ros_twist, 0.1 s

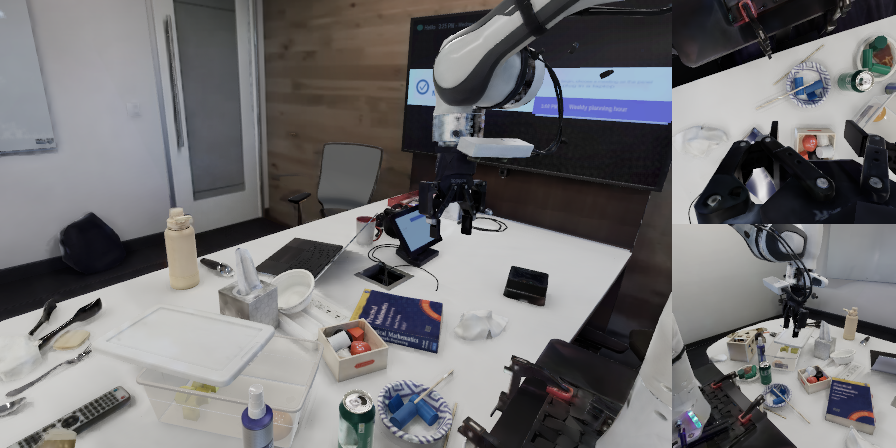R 368 -106 389, -13 10 -99, 38 92 5, 74. Camera 89 543 646, 62 -71 -34, -75 -67 3

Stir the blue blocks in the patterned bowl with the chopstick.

twist: {linear: {x: -0.002, y: -0.021, z: -0.097}, angular: {x: 0.14, y: 0.15, z: -0.30}}
gripper: {position: 0.074}
